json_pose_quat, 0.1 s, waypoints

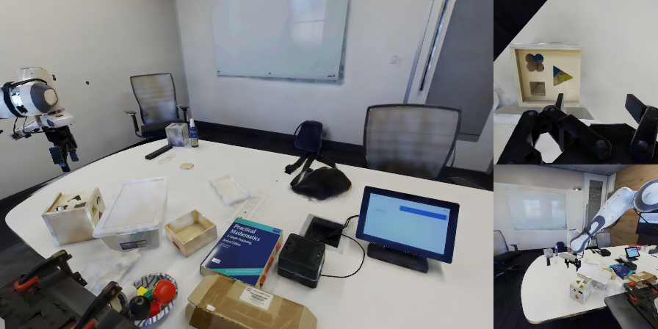R 455 440 236, 0 0 -100, 73 68 0, 87. Camera 47 -533 647, 78 42 -46, 47 -88 -3
{"arm": {"position": [0.455, 0.440, 0.236], "rotation": [0.000, -0.401, -0.916, 0.000], "gripper": 0.087}}

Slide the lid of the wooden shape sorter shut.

{"arm": {"position": [0.450, 0.437, 0.243], "rotation": [0.001, -0.400, -0.917, 0.001]}}
